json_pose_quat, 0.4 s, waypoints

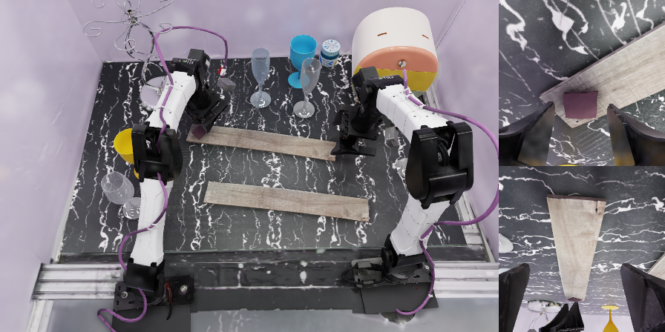R 363 -222 90, 9 11 -99, -98 21 -7, 91. L 489 166 39, 13 -17 -98, -75 -66 2, 54. Camera -174 47 962, 47 -1 -88, -8 -100 -3
{"right": {"position": [0.363, -0.222, 0.090], "rotation": [0.071, -0.628, 0.775, 0.015], "gripper": 0.091}, "left": {"position": [0.489, 0.166, 0.039], "rotation": [0.052, 0.906, -0.411, 0.093], "gripper": 0.054}}

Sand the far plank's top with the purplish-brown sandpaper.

{"right": {"position": [0.365, -0.223, 0.061], "rotation": [0.047, -0.611, 0.789, 0.045]}, "left": {"position": [0.489, 0.166, 0.045], "rotation": [0.051, 0.904, -0.412, 0.100], "gripper": 0.053}}
